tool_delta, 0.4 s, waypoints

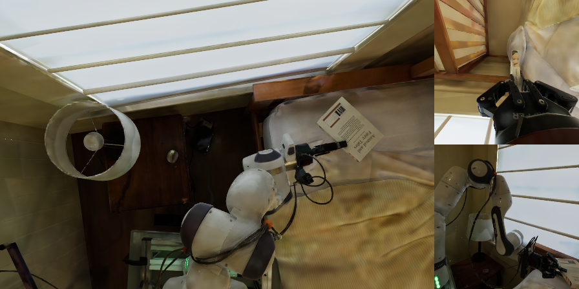R 432 1205 56, 97 -2 24, 4 100 -7, 21. Camera 1348, 0 100 5, 100 0 0

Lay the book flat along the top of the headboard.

R389472433511441508479
